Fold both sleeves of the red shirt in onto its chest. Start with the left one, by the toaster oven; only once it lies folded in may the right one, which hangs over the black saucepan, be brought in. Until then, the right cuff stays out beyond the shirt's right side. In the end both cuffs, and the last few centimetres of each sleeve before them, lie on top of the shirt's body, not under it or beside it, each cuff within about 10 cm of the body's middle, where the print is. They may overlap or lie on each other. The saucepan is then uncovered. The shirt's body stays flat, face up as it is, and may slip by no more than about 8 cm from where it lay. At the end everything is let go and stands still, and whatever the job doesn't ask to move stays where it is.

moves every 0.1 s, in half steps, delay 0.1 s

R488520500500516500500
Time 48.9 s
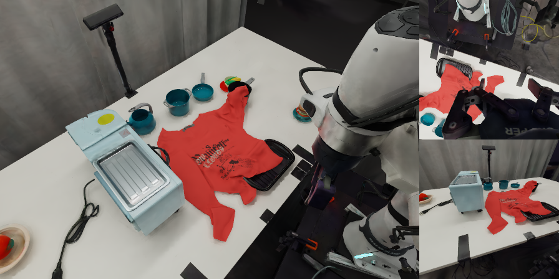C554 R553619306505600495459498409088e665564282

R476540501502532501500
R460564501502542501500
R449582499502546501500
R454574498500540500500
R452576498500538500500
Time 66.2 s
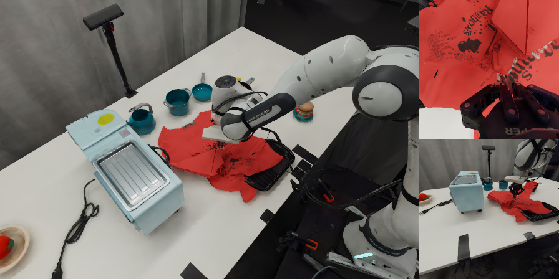C554 R512718402501600499402501521016e592582350

R497470508500500500540
R503436511500500500540
R507408511500500500540
R522374525498506499531
R536348537497512498519
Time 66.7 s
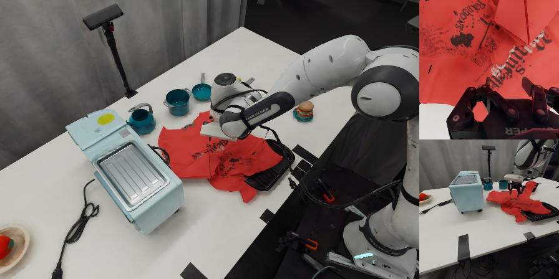C554 R510714406499600502402499522075e593582350

R550344559495516497507
R558352574494518499500
R559386576491516499500
R555418571490514501500
R546440566490512501500
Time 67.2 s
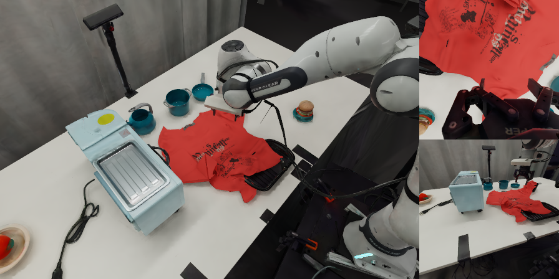C554 R517693421501600504406499533088e598576347

R530458535490506501500
R525464536489506503500
R523466543489506503500
R528464557489508503500
R523466543489506503500
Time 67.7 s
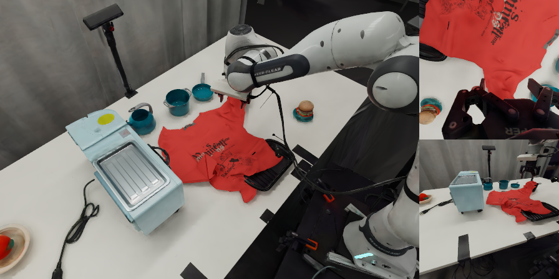C554 R524688434502600505408500540088e600578350

R523468547488506504500
R522470551488506504500
R528468562488508504500
R519470545490506505500
R519474549490506505500
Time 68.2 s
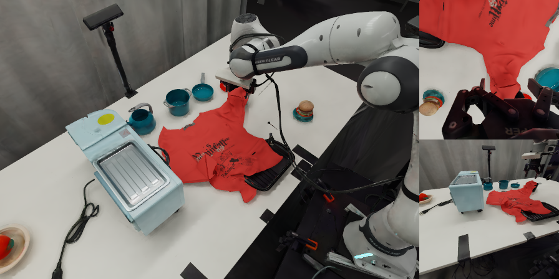C554 R530687447503600504411500546088e600582355

R521476553490506505500
R524476557490508505500
R517476546489504507500
R514478539489504507500
R509478531489502507500
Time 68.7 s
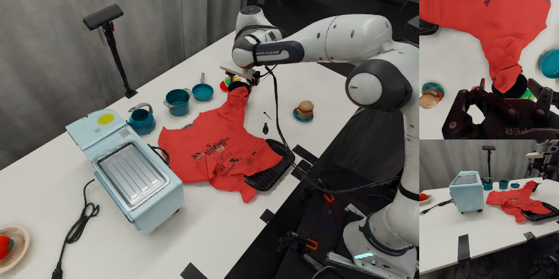C554 R536687460503600505414501552088e599588361

R508478526489502507500
R505476522489502507500
R504476517489502507500
R503476511490500508500
R503474507490500508500
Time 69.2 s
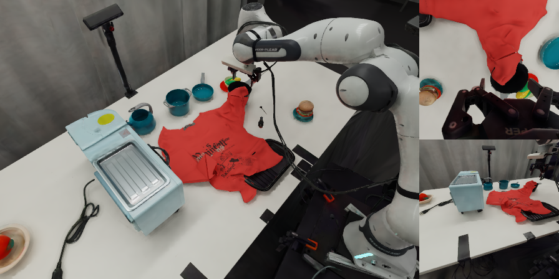C554 R538688467504600504416501555088e599594365

R502474504490498508500
R503472502489498507500
R503472502489498507500
R499472497490498508500
R497474493489498510500
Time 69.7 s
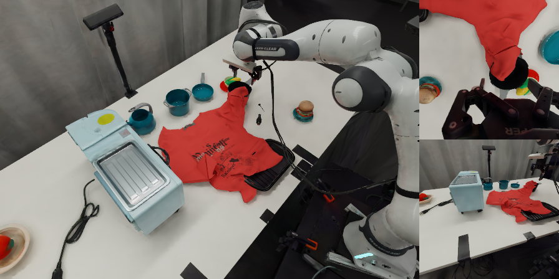C554 R540688470504600504417501556088e599597366

R496474488489498510500
R497472486490496508500
R498470485490496508500
R498470485490496508500
R500472486491498506500
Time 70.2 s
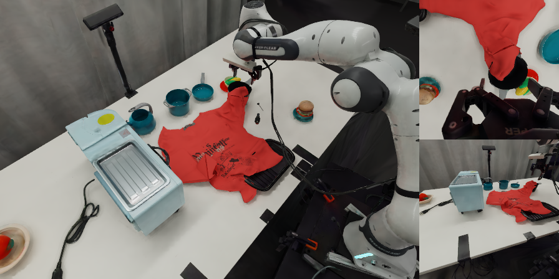C554 R539688471502600503417500556088e599598367

R500478488493498503500
R499486490
R498492492
R497498493
R499502494
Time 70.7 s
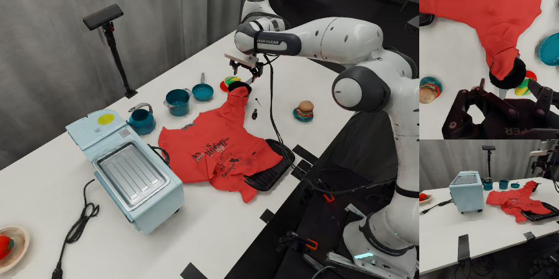C554 R539684470501600500417501555088e599598367

R500502496
R502502497
R504502498
R504502498
R504502498
R502502497
R501502498
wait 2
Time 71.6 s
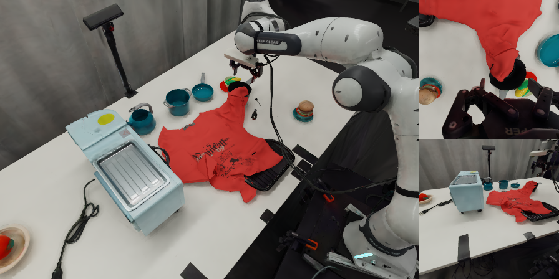C554 R539685469500600499416501555088e599598367

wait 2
R502520501
R502542504
R503558507
R500564512
R499560516
R497554520
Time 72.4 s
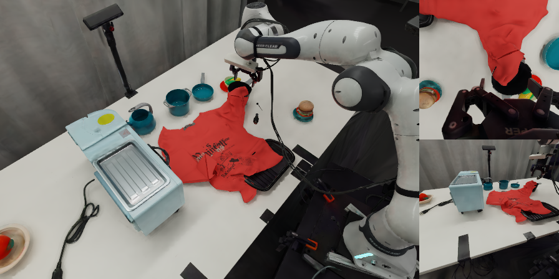C554 R540691468501600498416502555088e599599367

R497544520
R497536520
R497528520
R497526520
R497526520
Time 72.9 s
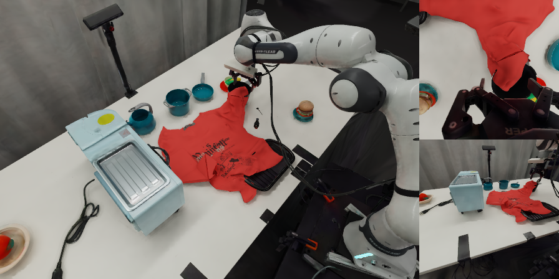C554 R540697468501600497416502555088e599601369

R497530520
R499530521
R499526521
R499520521
R497516520
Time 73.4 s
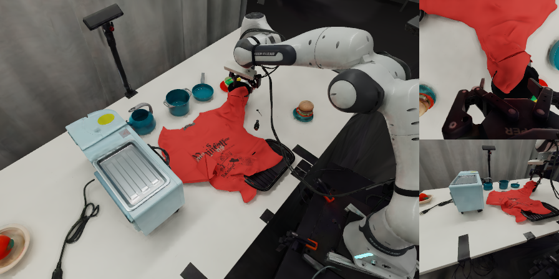C554 R540699468500600497417502555088e599602369

R497512520
R497512520
R497512520
R498512518
R499510513
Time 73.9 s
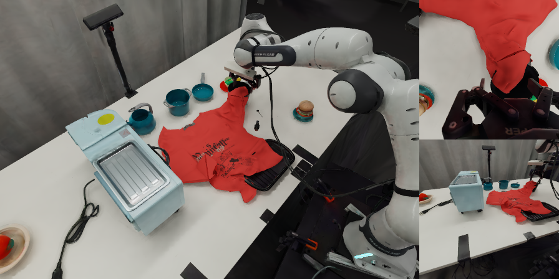C554 R540700469500600498417501555088e599602369

R496504510
R495500509
R494496506
R496496502
hold
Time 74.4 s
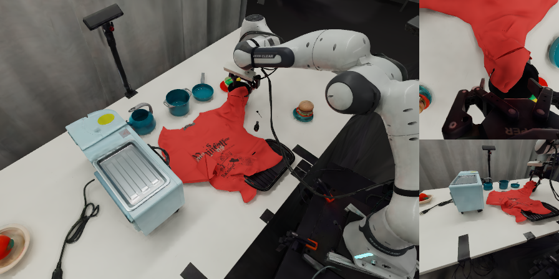C554 R539701471500600500417500555088e598604370

R504500498
R506500499
R506500499
R504500498
R502500497
hold
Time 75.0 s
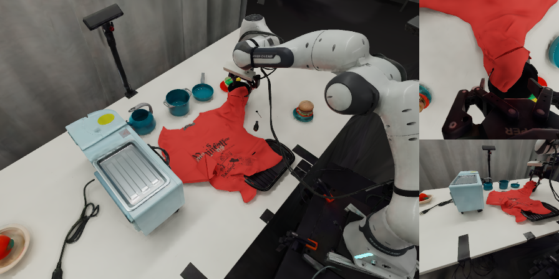C554 R539701471500600500417500555088e598604370

hold
hold
hold
R500498500500500500460
R500498500500500500460
R500498500500500500460
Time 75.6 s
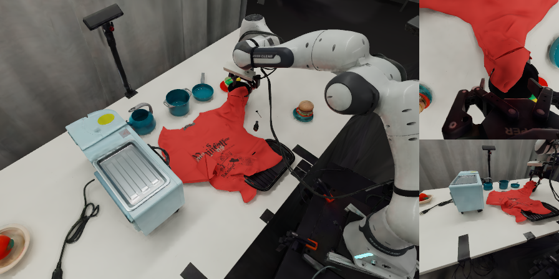C554 R540701471501600500417501555081e598604370

R500500500500500500460
R501500498500500500460
R501500498500500500460
R501500498500500500461
R501500498500500500476
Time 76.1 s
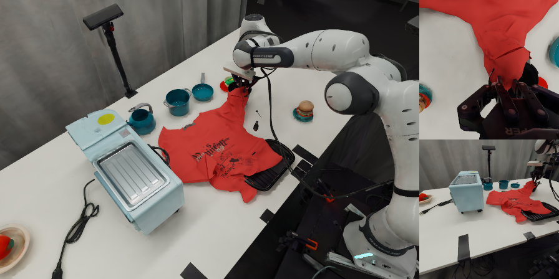C554 R540701471501600500417501555018e598604370

R501500498500500500488
R501500498500500500488
R501500498500500500488
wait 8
R494478487
R489454477
R478428451
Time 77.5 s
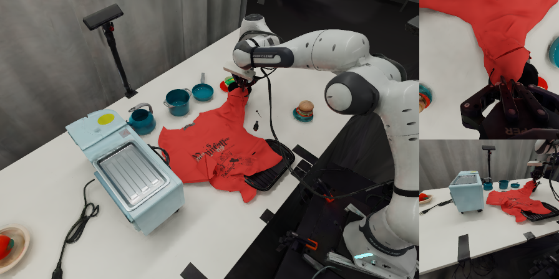C554 R539701471501600500416501555012e598603369

R473408427
R467414405
R468430393
R470448389
R483468414
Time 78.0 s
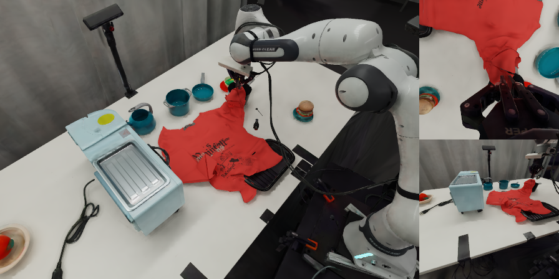C554 R532687460500600500416500554012e598593363

R482486418
R478496421
R471502414502504504490
R476502429502504504490
R475506426502506504490
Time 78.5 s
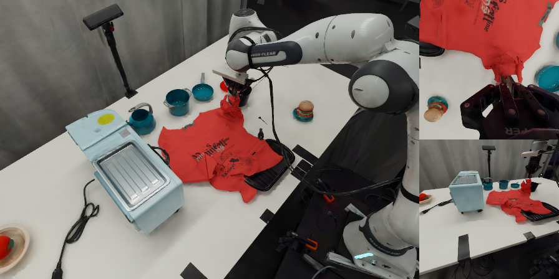C554 R527686445501600499415502553012e597584355

R475512423501506503490
R472520417501506503490
R477516431501506503490
R476524433502506504490
R477530434503506502490
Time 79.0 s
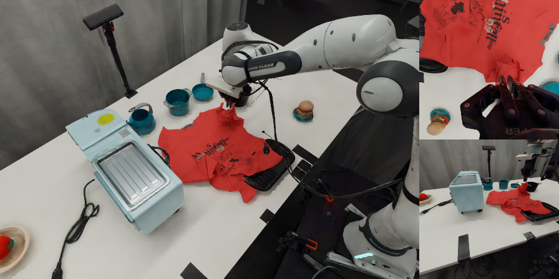C554 R521690431502600498415502553012e596580350

R473540429503506502490
R479532442503506502490
R480538445503506502490
R482544449503504502490
R480552448503504502490
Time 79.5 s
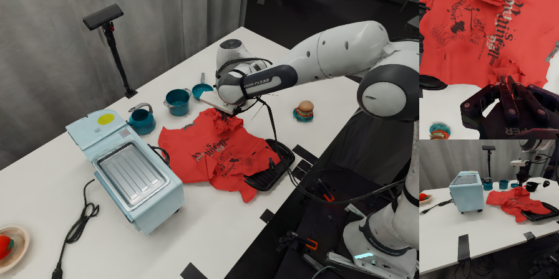C554 R516698420501600498415502553012e594579347

R485544460503504502490
R481550458503506502490
R478554463503506502490
R477558465503506502490
R477556469503506502490
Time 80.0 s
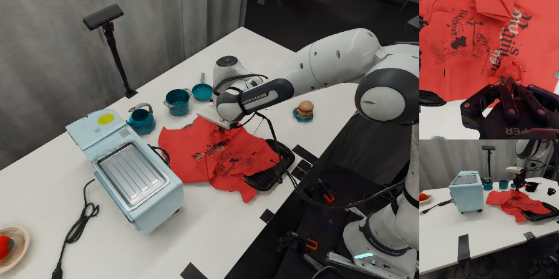C554 R513707410501600498415502553012e591580346

R482544480503506502490
R485534486503506502490
R488526493503506502490
R490520494505506503490
R491520495505506503490
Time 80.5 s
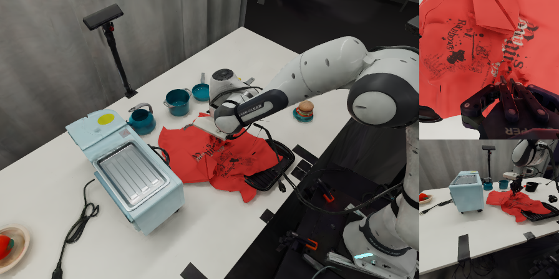C554 R510714404501600498415502553012e589582346

R491518495504504500490
R491518495504504500490
R490518496504506500490
R491518499503506502490
R493514503503506502490
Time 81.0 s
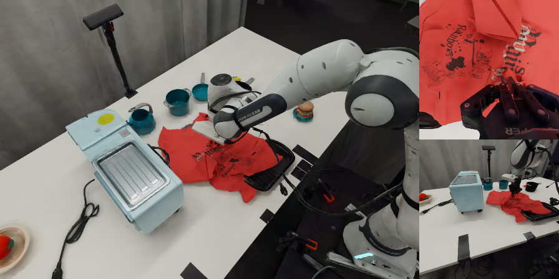C554 R509717401501600498415502553012e587583346

R497512508503506502490
R496508510503506502490
R498506511503506502490
R498504511503506502490
R498504511503506502490
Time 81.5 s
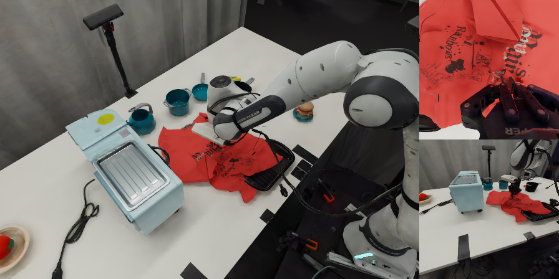C554 R509718401501600498415502553012e587583346

R499504509503504502490
R500504504
hold
hold
hold
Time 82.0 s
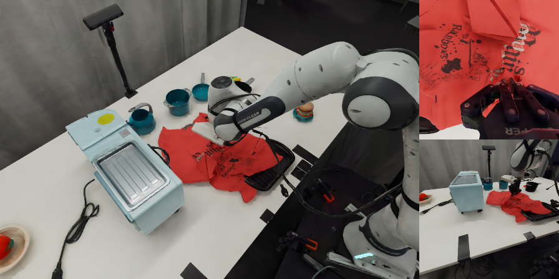C554 R509718402500600499416500555012e587584346

hold
hold
hold
R500496500500500500540
R500494500500500500540
R500484500500500500540
